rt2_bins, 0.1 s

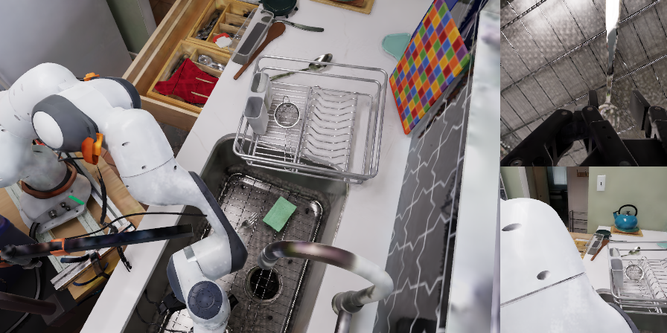R 113 -622 82, -6 -2 -100, 100 -6 -5, 38. Camera 149 -723 1135, 30 34 -89, 74 -67 0

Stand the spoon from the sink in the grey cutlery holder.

0 128 128 128 128 128 128 145
